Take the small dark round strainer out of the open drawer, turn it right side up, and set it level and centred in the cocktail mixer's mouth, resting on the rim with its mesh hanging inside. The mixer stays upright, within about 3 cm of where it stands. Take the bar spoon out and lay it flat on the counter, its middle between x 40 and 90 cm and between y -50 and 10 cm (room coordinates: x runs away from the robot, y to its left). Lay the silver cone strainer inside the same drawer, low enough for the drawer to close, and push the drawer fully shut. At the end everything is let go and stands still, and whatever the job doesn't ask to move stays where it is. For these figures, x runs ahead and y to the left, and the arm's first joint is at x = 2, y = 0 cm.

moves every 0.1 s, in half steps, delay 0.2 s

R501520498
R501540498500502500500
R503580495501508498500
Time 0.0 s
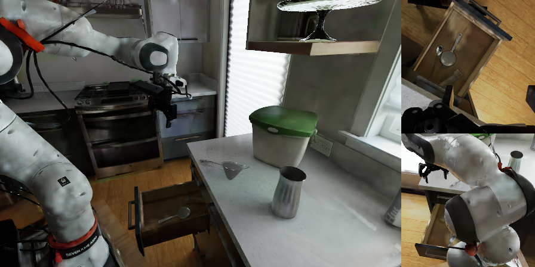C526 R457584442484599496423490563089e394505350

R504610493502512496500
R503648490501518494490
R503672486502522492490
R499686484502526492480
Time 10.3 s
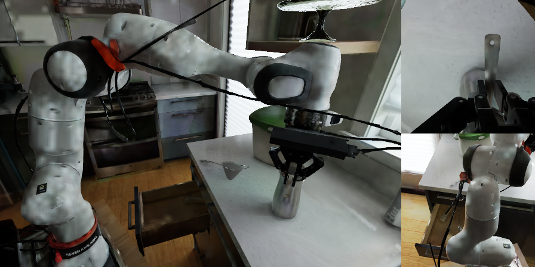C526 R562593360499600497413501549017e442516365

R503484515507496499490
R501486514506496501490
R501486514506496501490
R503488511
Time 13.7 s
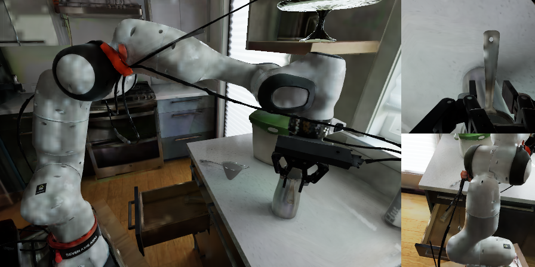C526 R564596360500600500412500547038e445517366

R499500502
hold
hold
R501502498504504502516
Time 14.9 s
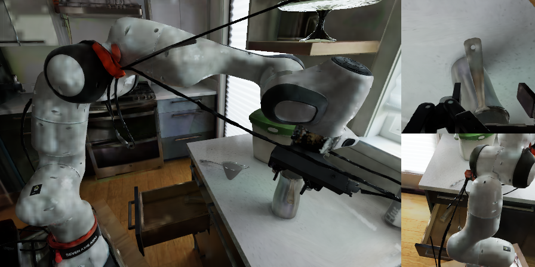C526 R561596360496594533425475561071e446518360

R507502495562548528500
R506500497564548529500
R503500499564546529500
R496500498566546528500
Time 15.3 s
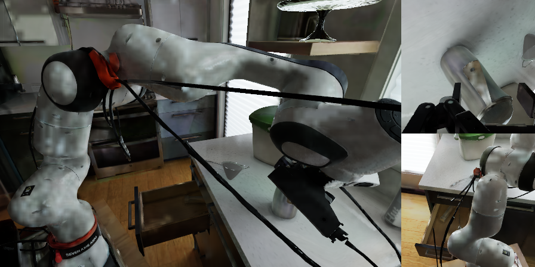C526 R561596358500577563445447565071e450520354

R495500497566546528500
R493498496569546528500
R493496496569546528500
R491494495569546528500
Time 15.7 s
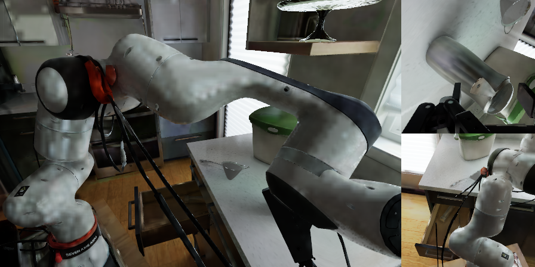C526 R561596357511552584468422553071e451522349

R491494495570546526500
R489492494567542524491
R488488496563538522491
R488484496551530518481
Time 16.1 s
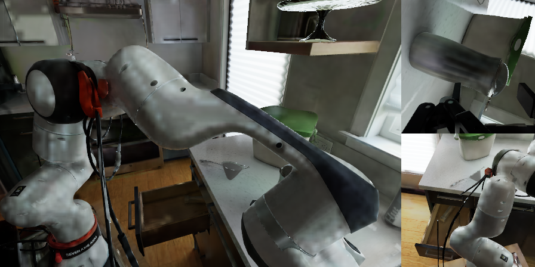C526 R561597356530524592488405529068e451522345

R490478497544524514487
R491474500533516511481
R492472498527512510491
R492474498520506506492
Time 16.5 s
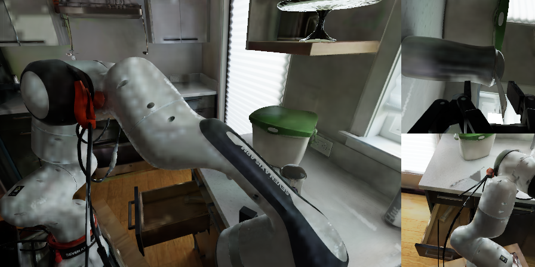C526 R561599355543507590498400509049e450521344

R495474497513502505500
R495476497510500503500
R497478496508498502500
R499478497508498502500
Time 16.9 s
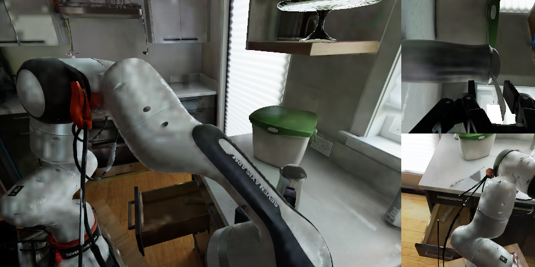C526 R560598356546503589500400504040e449521344

R499480497506498501500
R499484497
R501488498
R501494498
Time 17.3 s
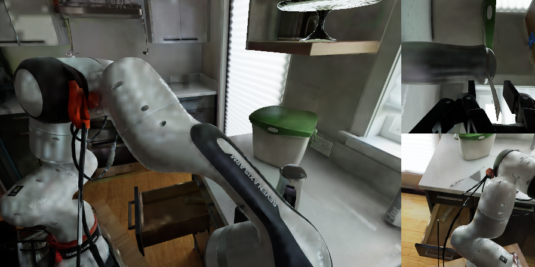C526 R560596355546502589500400502040e448520344

hold
hold
hold
hold
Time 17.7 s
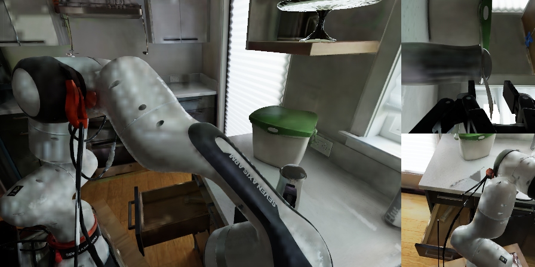C526 R560595355546501589500400501040e448520343

R503502499
R503502499
R503504499
R503504499
R503504499
R501504498
R500506500
R500506500
R500506500
R500504500
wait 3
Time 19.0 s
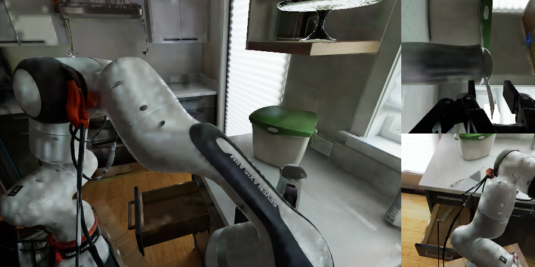C526 R560595355546501589501400501040e449520343

hold
R503500499
R505500498
R505500498500500500460
R504500497500500500460
R501500498502500501464
R501500498502500501474
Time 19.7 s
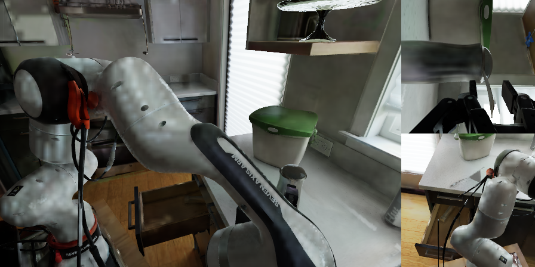C526 R561595355546501589500400501026e449521343

R501500498502500501485
R501498498502500501495
R501498498502500501495
R501498498500500500495
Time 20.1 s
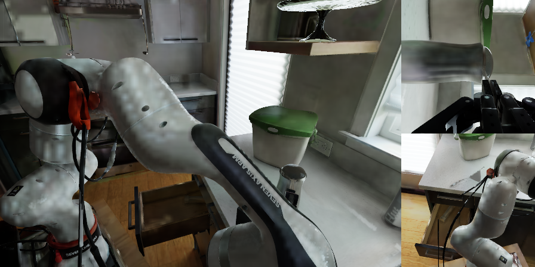C526 R561595355545501589501400501006e449521343

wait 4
R499490502
R499480502
R499462502507500513495
R497446501514500525495
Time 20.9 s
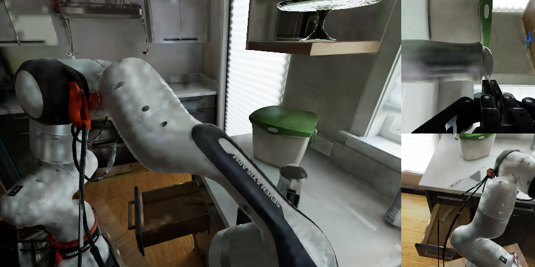C526 R561595355545501589501400501006e449521343

R495436502527502552495
R492432502536502573495
R489440503548502598495
R489452503555502615495
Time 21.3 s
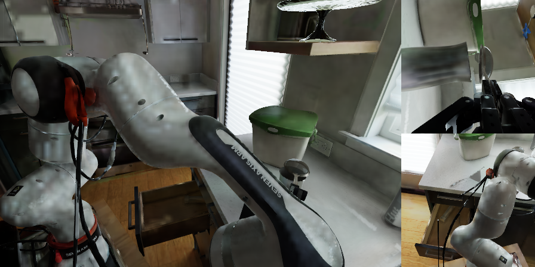C526 R562588355545500589522403488006e447519344

R490470502560502627495
R490484502561502629495
R490494502543502598495
R490500502546502601495
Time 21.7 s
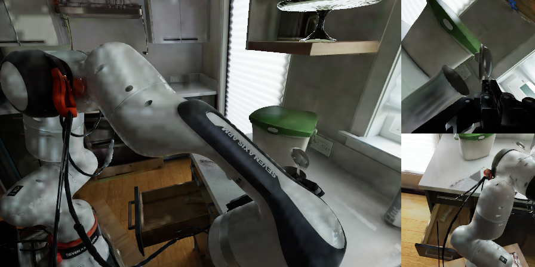C526 R562581355545498589571440463006e444518344

R490502502551500613495
R490502502559500628495
R490502502560500631495
R490502502544500600495
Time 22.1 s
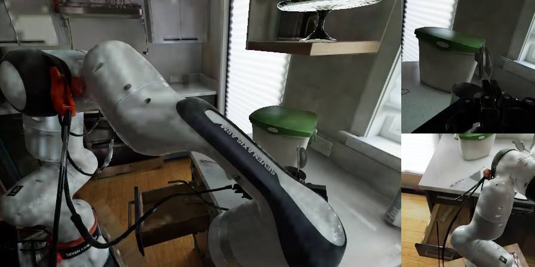C526 R562581355545498589589496455006e444517344

R492502502545500603495
R492504502551500613495
R492508502557500623495
R493512501560500627495
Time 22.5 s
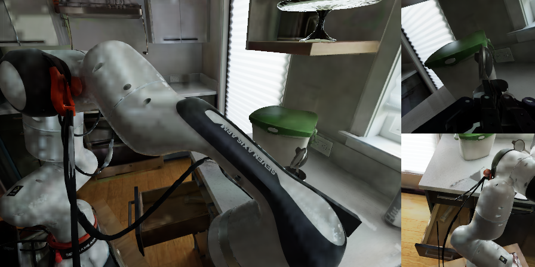C526 R562581355545498589574556464006e444517344

R493518501554500617495
R492524502549500608495
R492526502537500583495
R494526503528500562495
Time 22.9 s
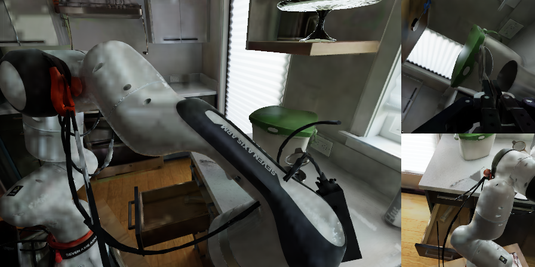C526 R562582354546499589526596488006e444518344

R493520505514500537495
R493512505508500520495
R493508505502500510495
R493504505
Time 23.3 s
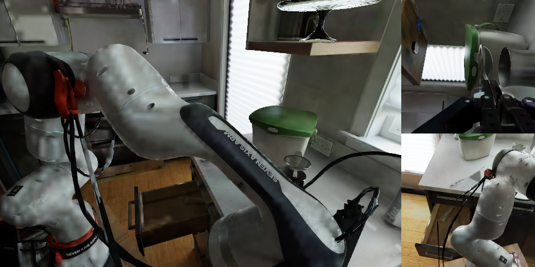C526 R562585354546499589502600500006e445518344

R493504505
R491504504
R492504502
R495502502
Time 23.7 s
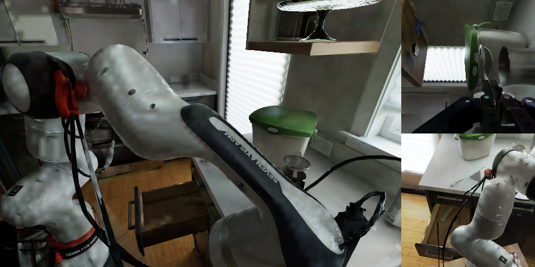C526 R562585355545500589500600500006e445518344

R495500502
hold
hold
hold
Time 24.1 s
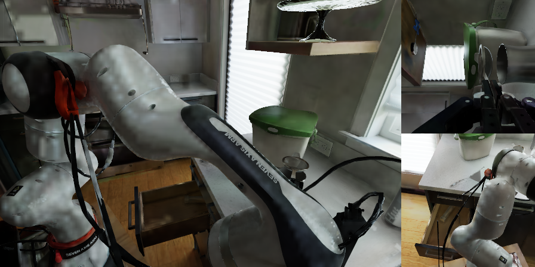C526 R561586355545500589499600500006e445518344

hold
hold
hold
hold
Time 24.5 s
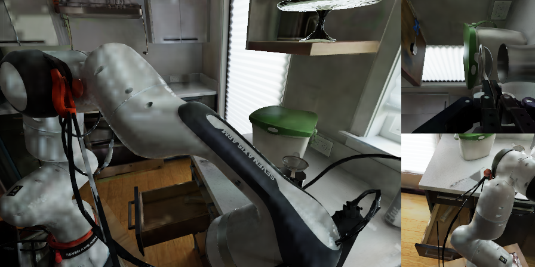C526 R561585355546501589500600500006e444517344

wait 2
R503510499
R503518499
R504530497
R505540498
R505546498
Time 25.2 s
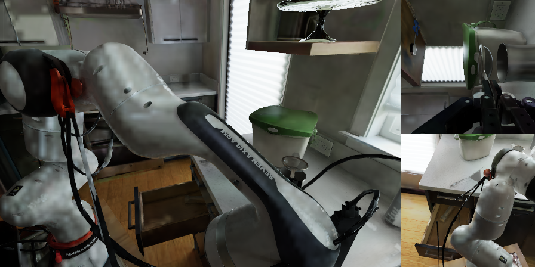C526 R560586355546501589499600500006e444518344

R508548498
R508542498
R509534496
R509524496
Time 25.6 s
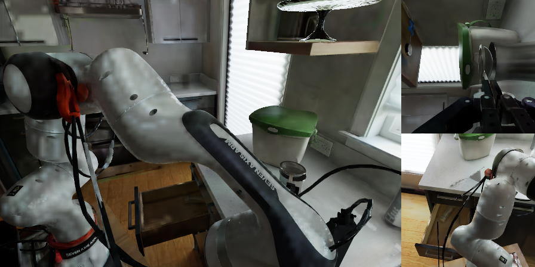C526 R560592355546502589498600499006e446519344

R509516496
R510510494
R509508496
R509508496503500495532
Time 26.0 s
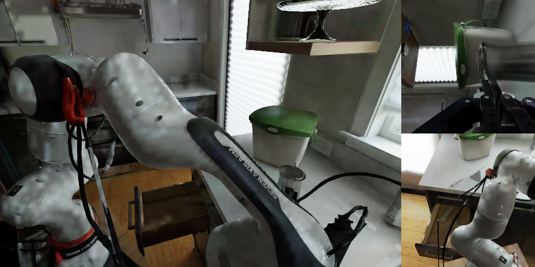C526 R560594355546502589498600499006e447520343

R509508496502500496532
R509508496502500496529
R509506496502500496519
R509500496502500496509
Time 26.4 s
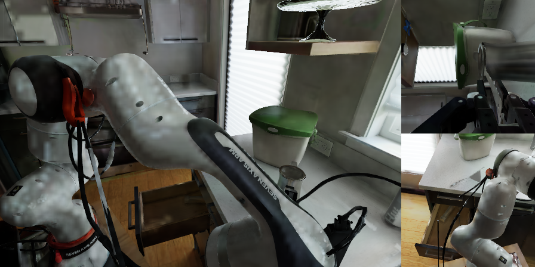C526 R560595355546502589498600498028e448520343

R508496498
R505494498
R503494499
hold
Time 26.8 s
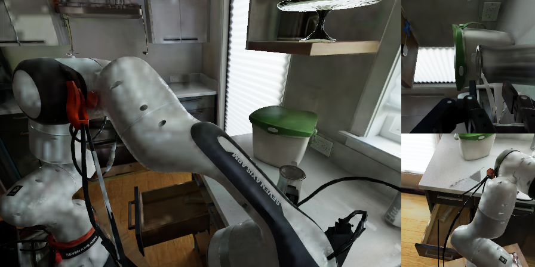C526 R561595355546501589499600499038e449521343

hold
hold
hold
hold
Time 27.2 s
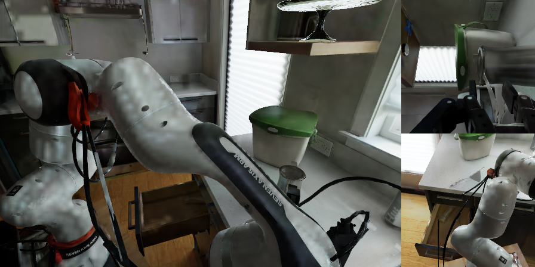C526 R561595354546501589500600499038e449521342

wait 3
R491500486
R483500473
R472500451
R460502434
R453504423
R450506419
R448516445477490492500
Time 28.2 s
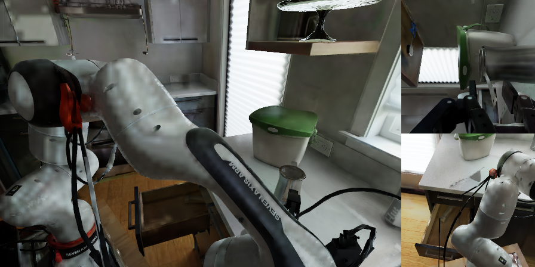C526 R558594346547499588500600501038e448521340

R447528472457484482500
R445538509433472469500
R446542535417464461500
R446544551408458456500
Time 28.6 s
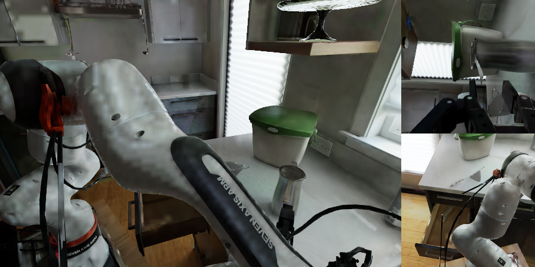C526 R550597338543508590508599487038e446520339

R446540560404454454500
R441538564406448450500
R433538566411442451500
R426538572415436451500
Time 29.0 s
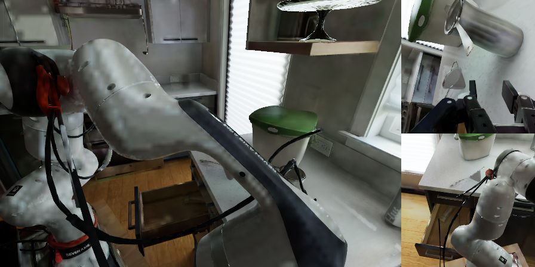C526 R544605346526541587536580451038e440516344

R422538574420430451500
R418538583424422451500
R415536588428418453500
R411534595432410453500
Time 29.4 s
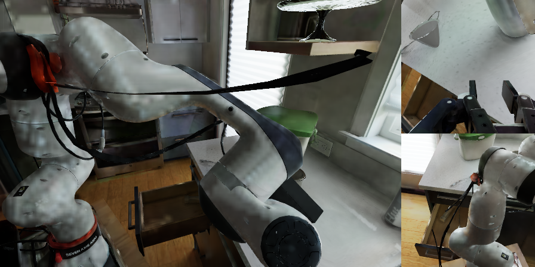C526 R535612357510570571570545445038e430510351

R406532600437404453500
R399532605443396454500
R396534608449392455500
R390536609457384457500
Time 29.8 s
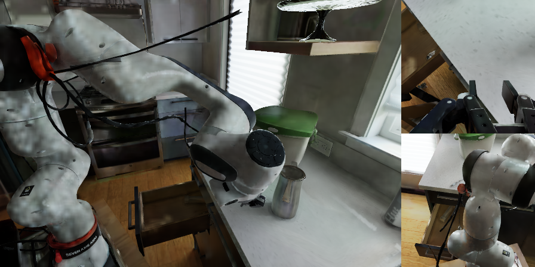C526 R523618373497589546596515477038e418506355

R386538609463378458500
R381542609470372459500
R380544611475370462500
R378552612480366465500
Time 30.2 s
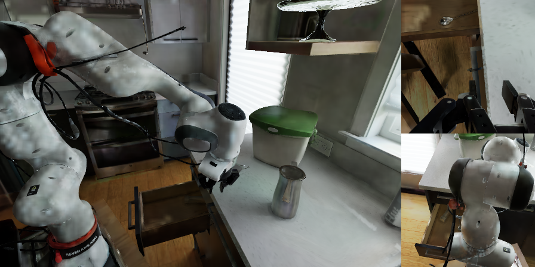C526 R508625392492597524593499536038e409505358

R378556612484362467500
R379564613486362470500
R382570612487360473500
R387582610490364477500
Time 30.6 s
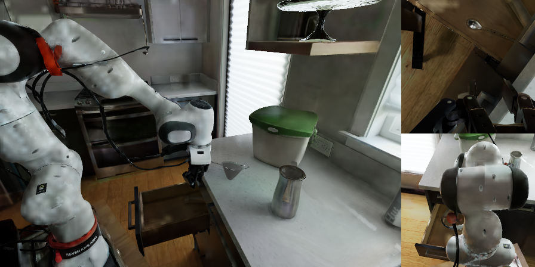C526 R489635411494599510549495587038e405505361

R394596611491366479500
R414618595493386483500
R432636582493404487500
R463644553503438486500
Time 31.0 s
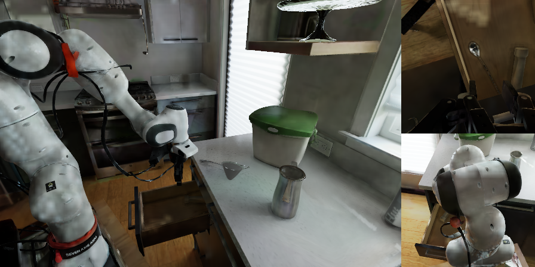C526 R471648428500600502485498599037e409506367

R487644534514462487500
R504646518517482484500
R513646509518490483500
R525646509514494478500e556614681
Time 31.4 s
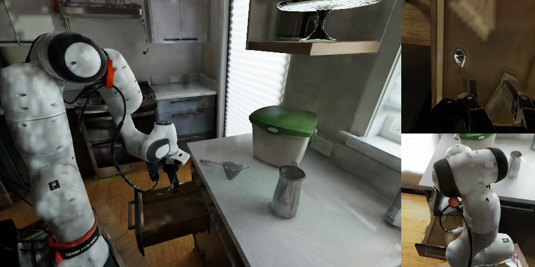C526 R467668434506600505461498592037e423512382

R533648511509496475500
R545630513501496473500
R559614513494498472500
R561582514491498475500
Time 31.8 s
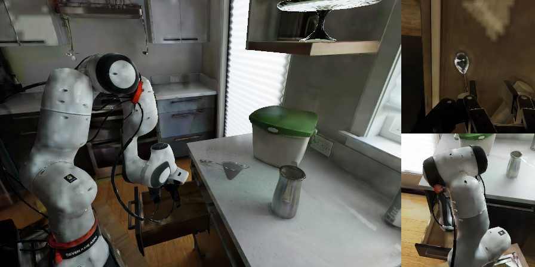C526 R470689431515598509461498592037e432526402

R558556515492500477500
R545530517495500484500
R535514516498498487500
R521502516500498491500
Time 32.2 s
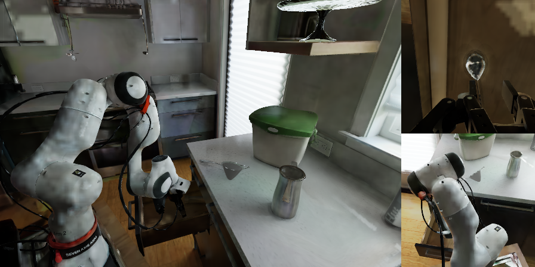C526 R477701431524597502462508592037e430540418

R514494512502498492500
R507490513503498495500
R502488513505498496500
R501488514
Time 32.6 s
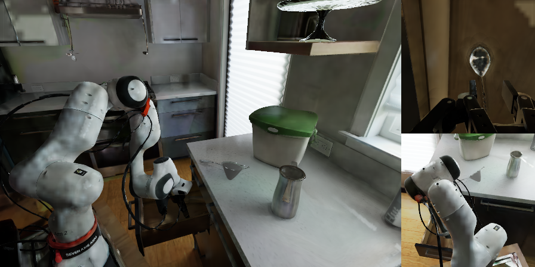C526 R480703431527596501462510592037e428544421

R501488514
R499490511
R499492506
R497496501
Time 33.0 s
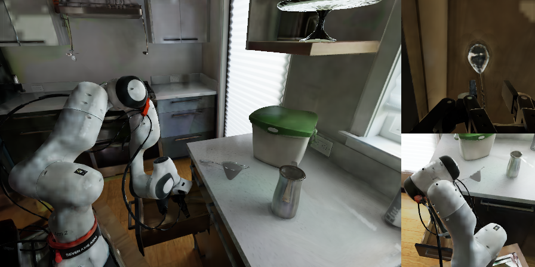C526 R481702433528596502462509592037e428544422

R497498496
R498498495
R498498495
hold
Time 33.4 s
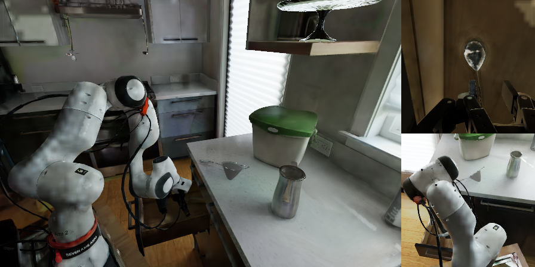C526 R480702433528596503461509592037e427544422

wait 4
R504504502
R507508504
R510512503
R512514504
R515518506
R517522507
R519526508
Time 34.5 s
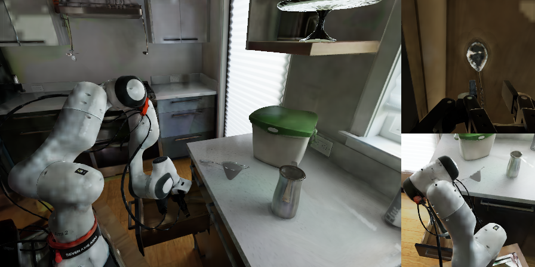C526 R481702432529596503462509592037e427544422

R516526508
R515528510
R514530512
R514532512
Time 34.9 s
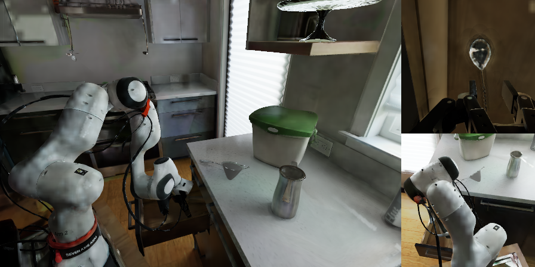C526 R483703432529596502462509592037e428545423

R512528511
R509530509
R506532510
R504532509
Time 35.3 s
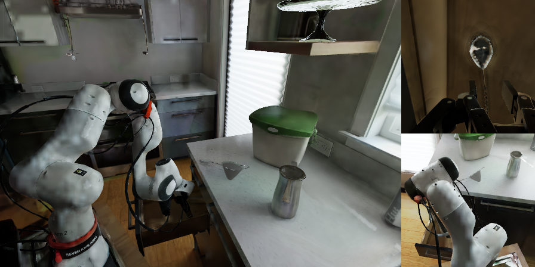C526 R484705433529596502462509592037e430547423

R502532508
R502530508
R502530508
R502528510
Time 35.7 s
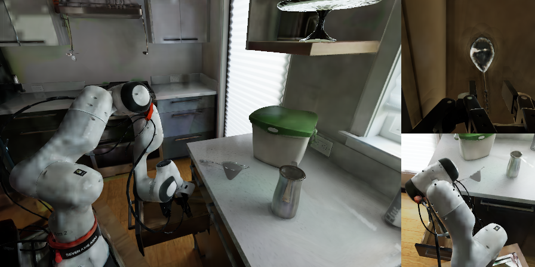C526 R484707433529596502462510592037e430549424

R502526510
R502526510
R501526507
R501526507
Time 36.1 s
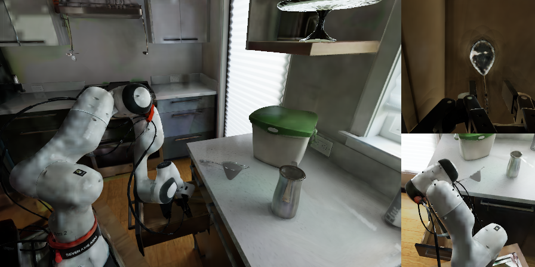C526 R485709433529596502461510592037e431551425

R501526507
R501524507
R502524510
R502524510
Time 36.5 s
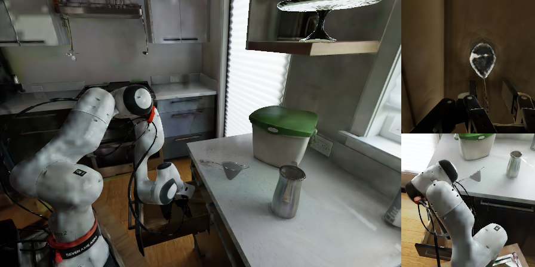C526 R484710433529596502461510592037e431552425

R501526507
R501526507
R501528507
R500500500500500500500
